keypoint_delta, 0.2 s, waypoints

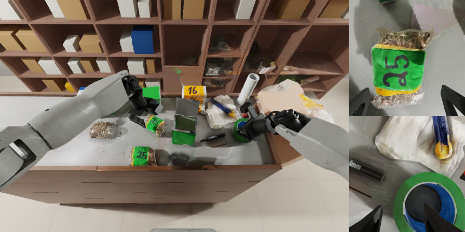R 296 645 372, -32 87 39, 77 -1 64, 49. L -119 662 434, 27 95 -15, -46 -1 -89, 84. Base. Camera 727, 0 83 56, 100 0 0

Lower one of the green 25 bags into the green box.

R500500500497500497503500503 L509501504492502509496500497 B500500500
